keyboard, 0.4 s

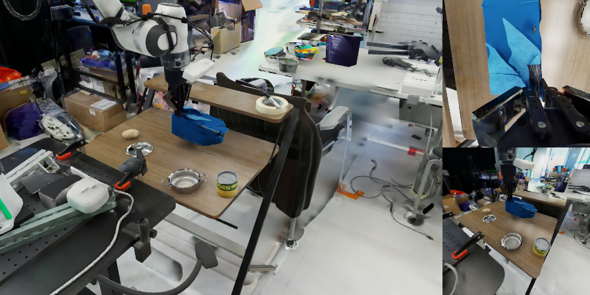R -143 546 1071, 0 100 0, -45 0 -89, 8. Camera 705, 0 54 84, 100 0 0

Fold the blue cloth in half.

> a14 f43 s26 x8
